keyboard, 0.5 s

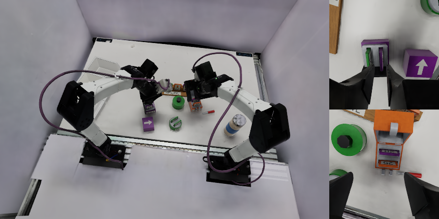R 180 772 484, -15 87 47, 96 3 27, 84. L -53 785 466, 42 91 9, 21 0 -98, 22. Camera 891, 2 88 47, 100 -2 0

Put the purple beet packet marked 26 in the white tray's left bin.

R> f10 s1 L> r1 w1
